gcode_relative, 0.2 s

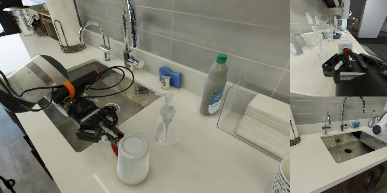R 390 -204 93, 4 -99 -15, -100 -4 0, 18. Camera 221 -470 463, 58 53 -61, 65 -76 -4

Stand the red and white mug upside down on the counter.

G91 G1 X0.8 Y-0.2 Z0.7 A0.1 B0.2 C0.1 S0.4
